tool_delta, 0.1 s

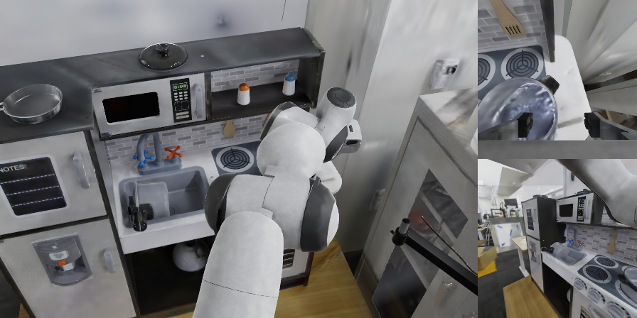R 241 905 965, -2 95 30, 100 -1 10, 63. Camera 991, 1 69 72, 100 -2 0

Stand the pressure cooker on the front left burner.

R476464460501499499501
